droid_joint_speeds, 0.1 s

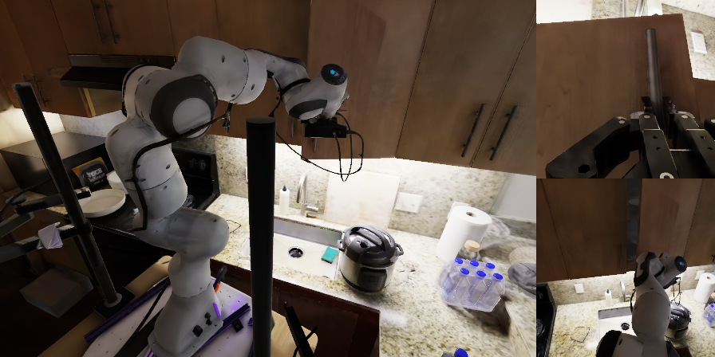R joints 12 -16 -31 -123 39 138 -68, 600 -135 875, 67 32 -67, -43 90 0, 14. Camera -332 -444 1182, 77 43 -48, 49 -87 0

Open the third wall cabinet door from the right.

[-0.07, -0.10, -0.25, 0.02, -0.03, -0.34, -0.34, 1.00]
